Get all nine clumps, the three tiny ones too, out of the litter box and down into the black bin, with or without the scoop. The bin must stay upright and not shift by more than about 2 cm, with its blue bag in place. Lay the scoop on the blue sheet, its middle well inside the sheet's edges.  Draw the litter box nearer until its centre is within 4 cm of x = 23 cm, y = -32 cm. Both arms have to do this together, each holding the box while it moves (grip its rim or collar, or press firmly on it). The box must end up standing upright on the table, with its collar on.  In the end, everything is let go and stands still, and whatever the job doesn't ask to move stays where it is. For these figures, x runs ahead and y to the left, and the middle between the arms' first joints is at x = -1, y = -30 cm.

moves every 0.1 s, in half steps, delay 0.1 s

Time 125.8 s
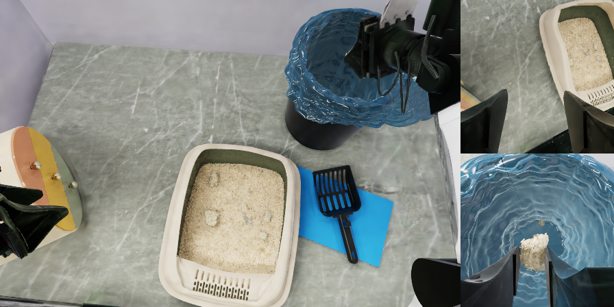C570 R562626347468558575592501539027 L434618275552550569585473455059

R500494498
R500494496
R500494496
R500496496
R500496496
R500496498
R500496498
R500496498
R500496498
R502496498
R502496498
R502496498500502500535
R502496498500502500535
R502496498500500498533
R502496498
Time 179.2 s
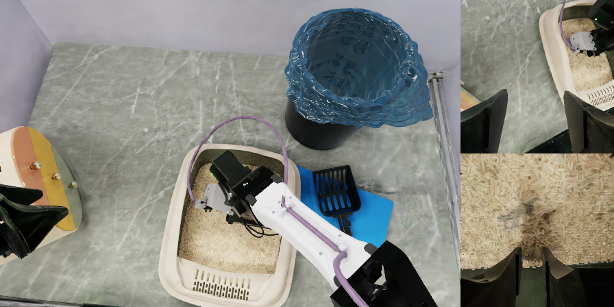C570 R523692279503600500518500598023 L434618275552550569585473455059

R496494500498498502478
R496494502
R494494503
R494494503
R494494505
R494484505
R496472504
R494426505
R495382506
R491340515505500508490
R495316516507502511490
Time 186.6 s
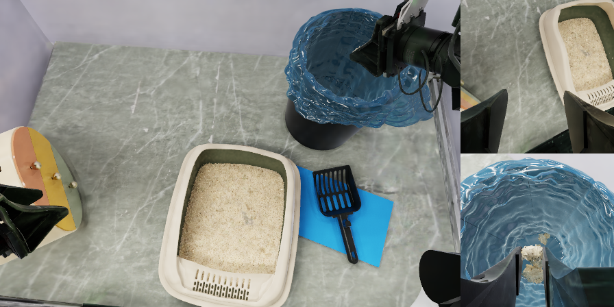C570 R562622347446549569579501561023 L434618275552550569585473455059

R500500498500500500526
hold
hold
hold
hold
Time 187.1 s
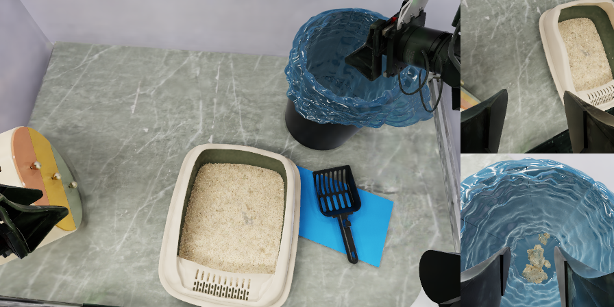C570 R562622347446549569579501561049 L434618275552550569585473455059

R499492490500502500500
R496484480500504500500
R491456447498514500500
R488420413500524500500
R486384387502532498500
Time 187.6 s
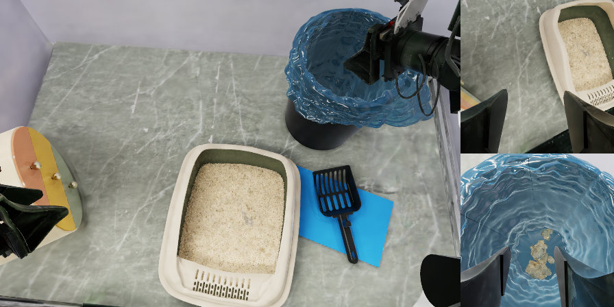C570 R561624344448552568581503559049 L434618275552550569585473455059

R487362375506536497500
R491370374502538498500
R497404374492542499500
R505462415484534499500
R512498455484524499500
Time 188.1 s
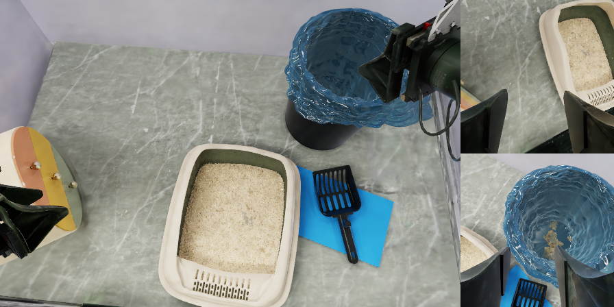C570 R556596321462546580590498544049 L434618275552550569585473455059

R517514482486516499500
R517518492490510499500
R512510497494508501500
R510506499496504500500
R508506499
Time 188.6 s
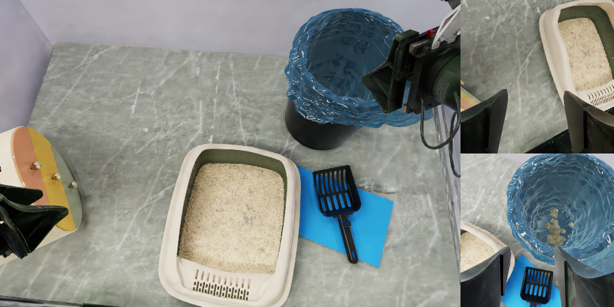C570 R557596317468550580593499538049 L434618275552550569585473455059

R506504499
R504502502
hold
hold
hold
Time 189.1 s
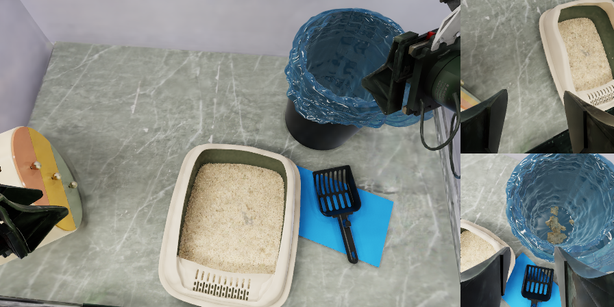C570 R557597317468552580593500537049 L434618275552550569585473455059

hold
hold
hold
hold
hold
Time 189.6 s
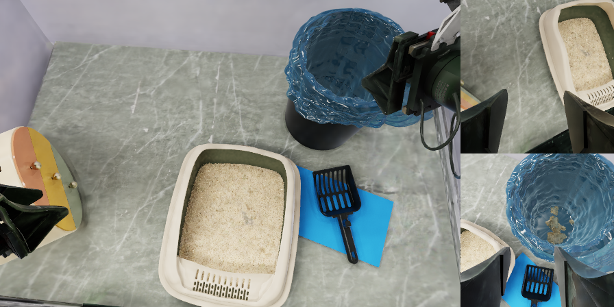C570 R557597317468552580593500537049 L434618275552550569585473455059

hold
hold
hold
hold
hold
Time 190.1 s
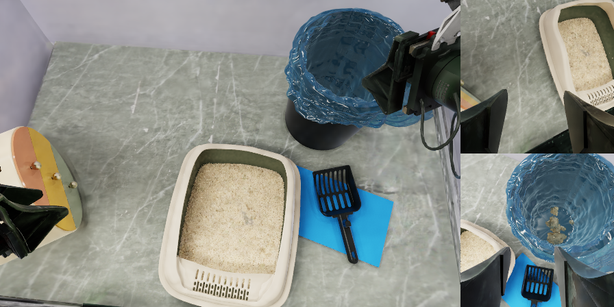C570 R557597317468551580593500537049 L434618275552550569585473455059

done
